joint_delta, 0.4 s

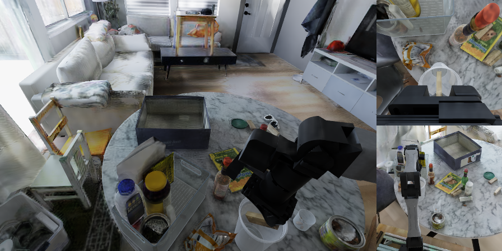R joints 21 126 124 -81 2 12, 381 147 150, 14 1 -99, 15 -99 1, 12. Camera 378 444 583, 57 -55 -62, -66 -75 5

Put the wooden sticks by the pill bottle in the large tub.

R494520457544492495493
